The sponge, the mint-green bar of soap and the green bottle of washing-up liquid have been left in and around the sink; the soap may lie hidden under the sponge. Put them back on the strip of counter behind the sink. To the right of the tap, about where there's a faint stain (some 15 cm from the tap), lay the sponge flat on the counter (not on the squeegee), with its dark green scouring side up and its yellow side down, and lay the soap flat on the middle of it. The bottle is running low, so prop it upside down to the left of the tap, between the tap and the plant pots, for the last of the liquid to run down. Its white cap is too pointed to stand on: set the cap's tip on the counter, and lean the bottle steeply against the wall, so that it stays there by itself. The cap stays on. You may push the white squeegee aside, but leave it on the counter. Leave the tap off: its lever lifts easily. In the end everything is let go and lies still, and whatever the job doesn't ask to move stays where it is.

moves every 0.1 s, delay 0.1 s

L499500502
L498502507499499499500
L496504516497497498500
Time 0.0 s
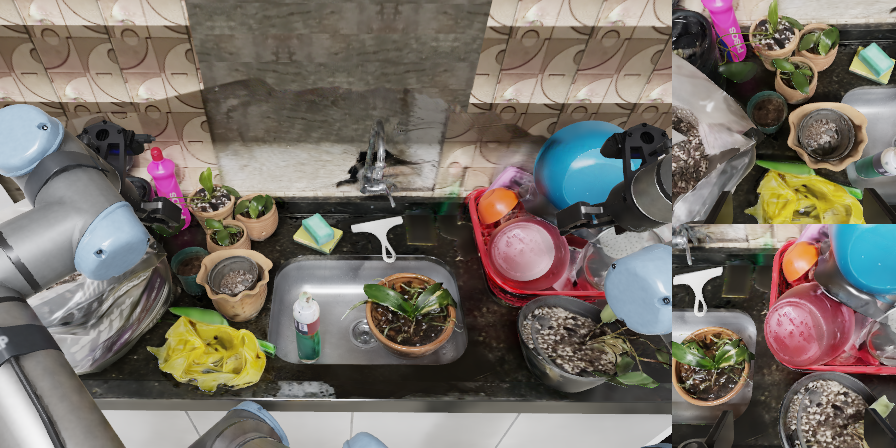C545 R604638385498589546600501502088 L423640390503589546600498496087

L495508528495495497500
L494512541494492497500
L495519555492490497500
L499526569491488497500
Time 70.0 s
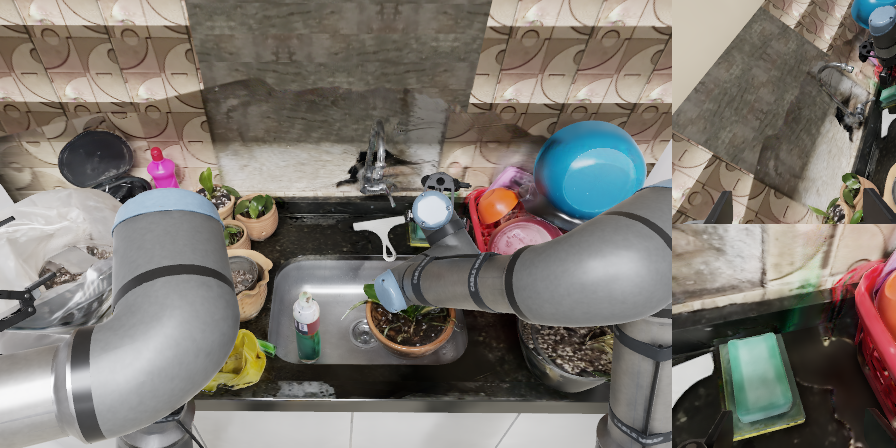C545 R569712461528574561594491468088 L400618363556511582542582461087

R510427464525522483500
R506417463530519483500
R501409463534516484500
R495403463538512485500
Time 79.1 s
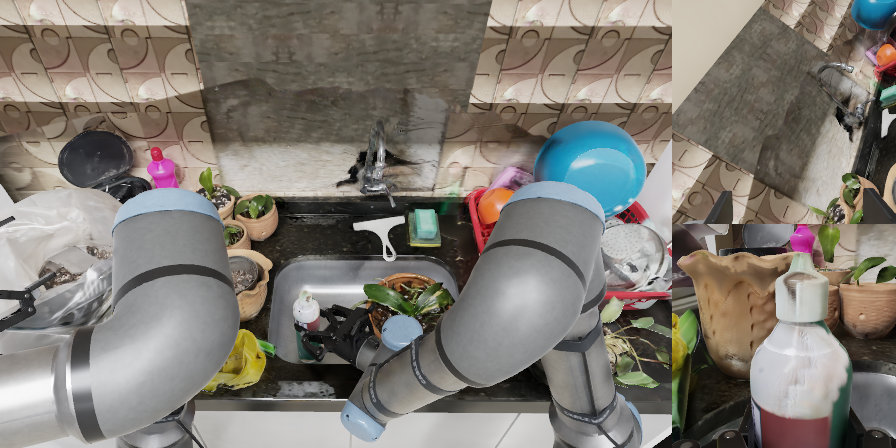C545 R483731405422517560561500579058 L400618363556511582542582461087

R500500500500500500460
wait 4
R500494500
R500488500
R500482500
R500477501
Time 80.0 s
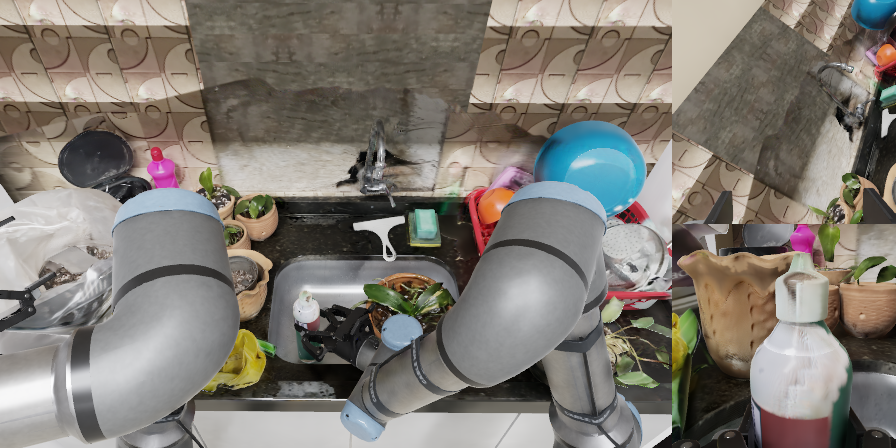C545 R483731405422518560561500579058 L400618363556511582542582461087

R500474501
R500473502
R500473502
R500473502
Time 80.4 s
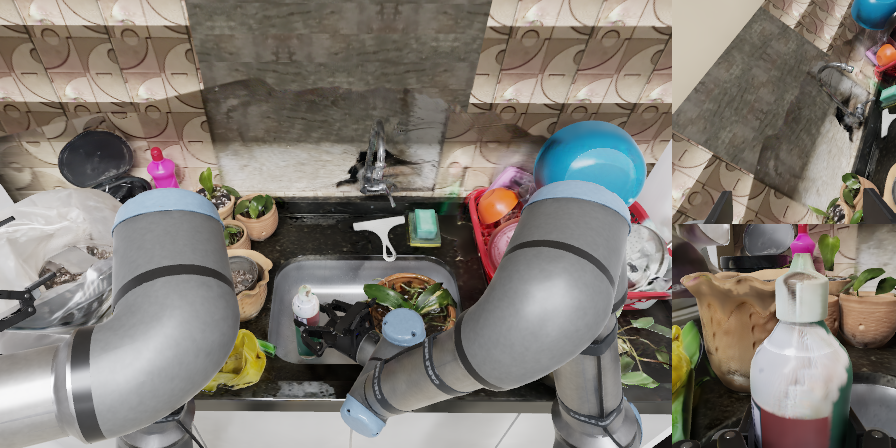C545 R483725405422518560561500579058 L400618363556511582542582461087

R500473503
R500473503
R500478502
R500478502
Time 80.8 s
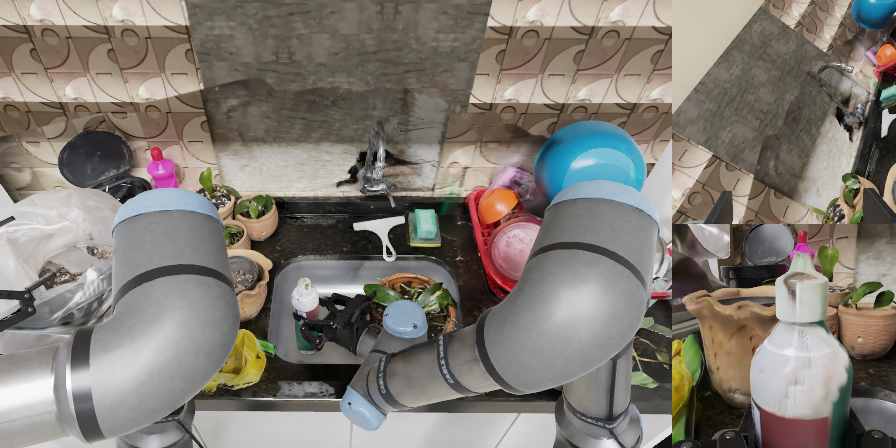C545 R482719405422518560561500579058 L400618363556511582542582461087

R500478502
R501476502
R501474503
R501473503
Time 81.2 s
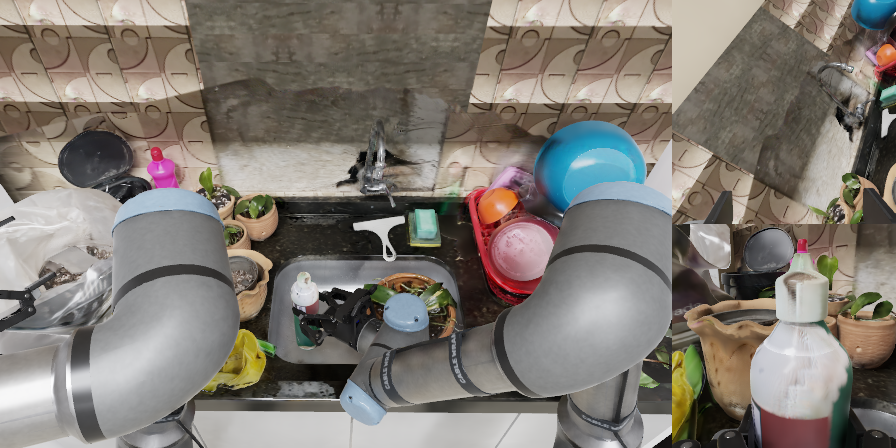C545 R482715405422518560561500579058 L400618363556511582542582461087

R500473503
R500478502
R500478502
R500478502
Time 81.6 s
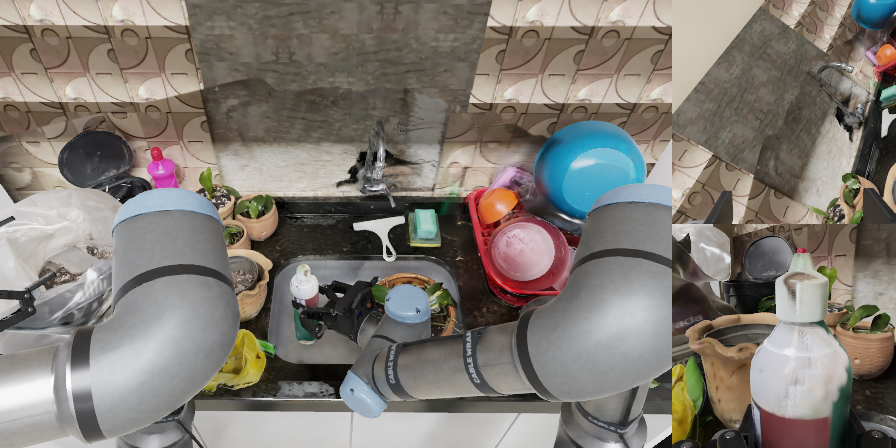C545 R482709406422518560561500579058 L400618363556511582542582461087

R501476502
R501474503
R501473503
R501474503
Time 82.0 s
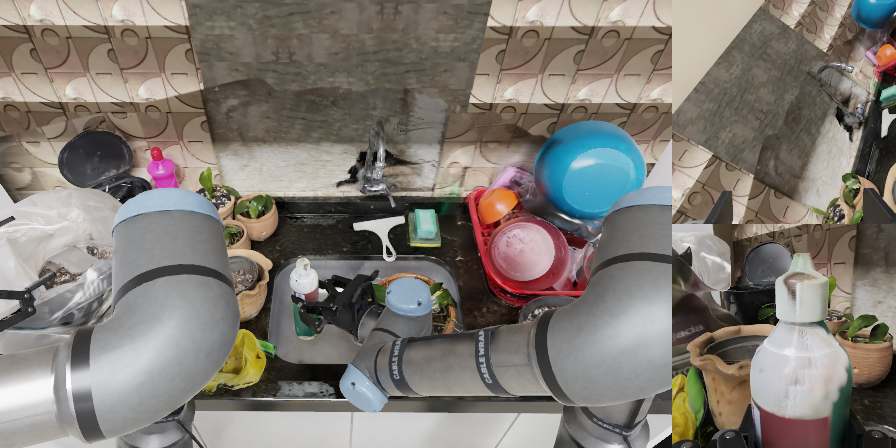C545 R482704406422518560561500579058 L400618363556511582542582461087

R500474503
R500473502
R500473502
R501478502
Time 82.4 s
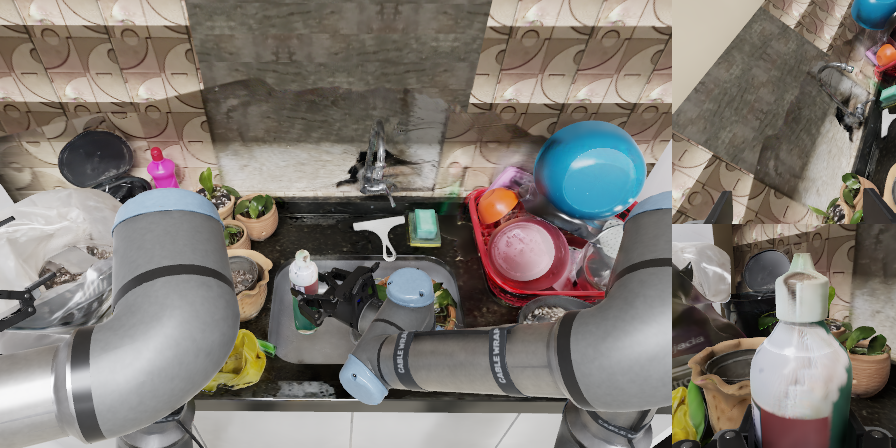C545 R482698407422518560561500579058 L400618363556511582542582461087

R501484502
R501489502
R501493501
R500495501
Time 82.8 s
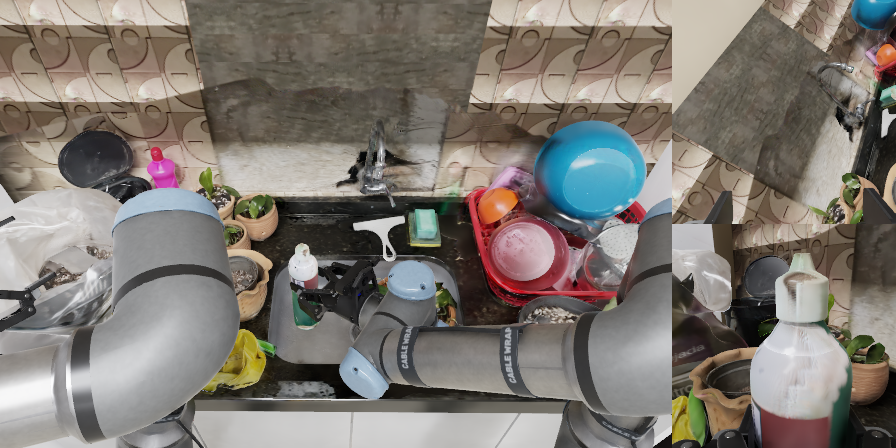C545 R483695407422518560561500579058 L400618363556511582542582461087

R500497501
hold
hold
hold
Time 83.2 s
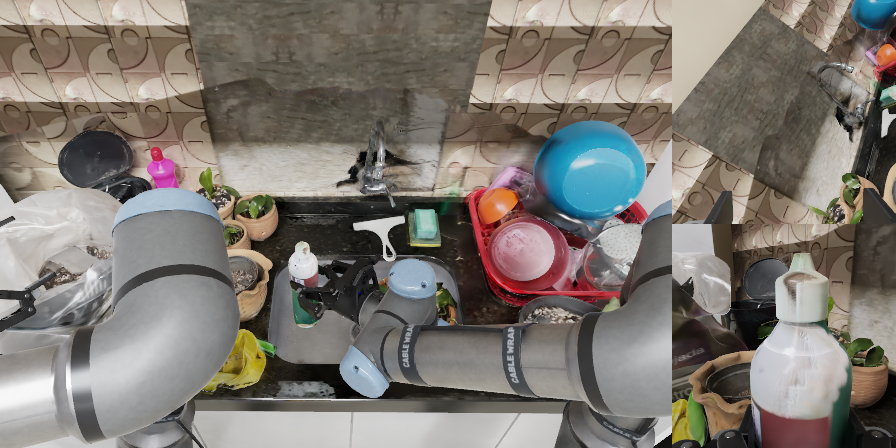C545 R483693407422518560561500579058 L400618363556511582542582461087

hold
R500500501501500499490
R498498504503500498490
R497495509507501496490
R495491516511501493490
R493487523515502490490
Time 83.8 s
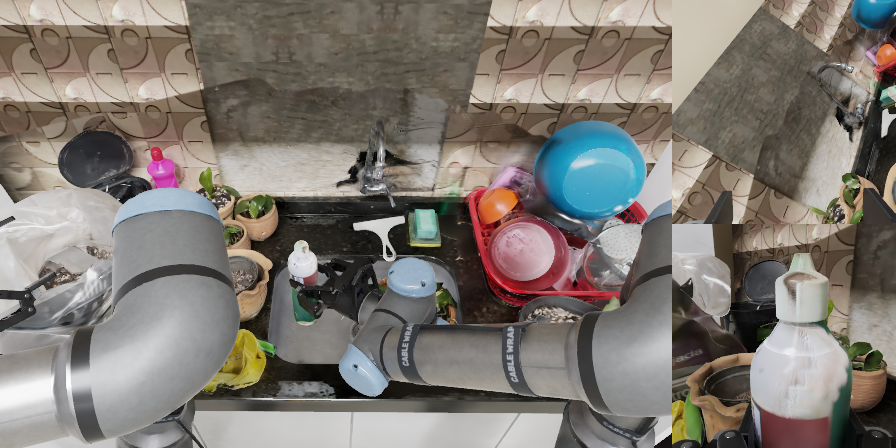C545 R482693408422517561561497579058 L400618363556511582542582461087

R490482529520503487490
R489478535523504484490
R488475540527505481490
R488472544529506479490
